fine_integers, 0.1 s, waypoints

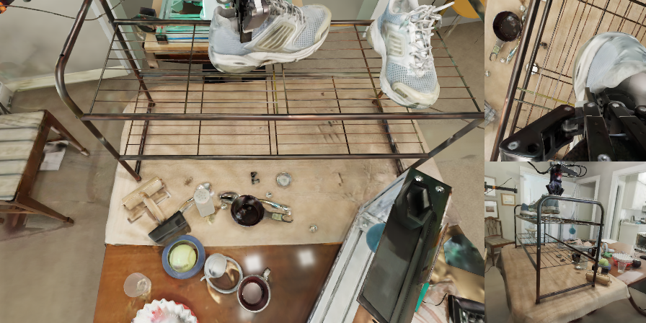R 494 69 429, -1 -1 -100, -95 -32 1, 7. Camera 908 65 739, -45 0 -89, 0 100 0
49435,6874,42850,25470,-18180,-32,716

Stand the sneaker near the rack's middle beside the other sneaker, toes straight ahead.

46487,7150,42946,21569,-22852,1,31
